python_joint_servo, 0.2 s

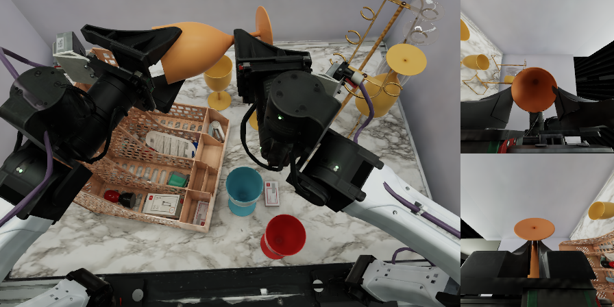R joints 51 79 80 0 50 88, 356 -46 448, 100 0 -1, -1 -1 -100, 11. L joints -32 69 73 -4 -1 -90, 336 65 448, 86 -50 -1, 1 -1 100, 83. Camera 17 -9 797, 40 -1 -92, -5 -100 -1
right.servo_j([0.883, 1.380, 1.392, 0.007, 0.877, 1.533])
right.gripper.move(0.011)
left.servo_j([-0.552, 1.205, 1.272, -0.071, -0.010, -1.574])
left.gripper.move(0.083)

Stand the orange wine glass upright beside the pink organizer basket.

right.gripper.move(0.029)
left.servo_j([-0.552, 1.206, 1.274, -0.073, -0.010, -1.574])
left.gripper.move(0.042)
